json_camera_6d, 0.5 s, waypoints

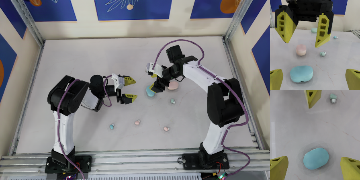R 86 -39 1005, -64 30 71, 15 -86 49, 66. L -2 -4 992, 100 -7 5, 9 84 -54, 76. Camera 959, -2 -51 -86
{"right": {"position": [0.086, -0.039, 1.005], "rotation": [-0.757, -0.415, -0.505, 0.146, -0.860, 0.489], "gripper": 0.066}, "left": {"position": [-0.002, -0.004, 0.992], "rotation": [0.009, -0.542, -0.840, 0.087, 0.837, -0.540], "gripper": 0.076}}

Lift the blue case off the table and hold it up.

{"right": {"position": [0.104, -0.034, 1.029], "rotation": [-0.725, -0.223, -0.651, -0.216, -0.824, 0.524], "gripper": 0.074}, "left": {"position": [-0.003, -0.006, 0.993], "rotation": [0.010, -0.542, -0.840, 0.097, 0.837, -0.538], "gripper": 0.075}}
